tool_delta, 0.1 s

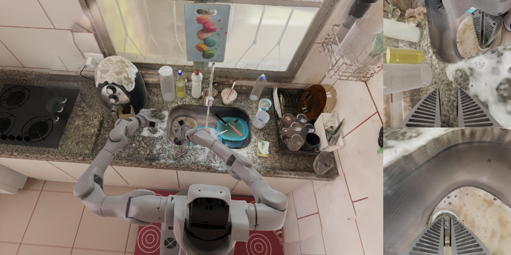R -90 1383 738, -33 78 52, 84 -1 55, 10. L -221 1203 763, 30 68 67, -20 73 -66, 33. Camera 1420, 0 88 48, 100 -1 0

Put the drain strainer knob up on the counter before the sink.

R504499488500500500495 L500500500500500500499
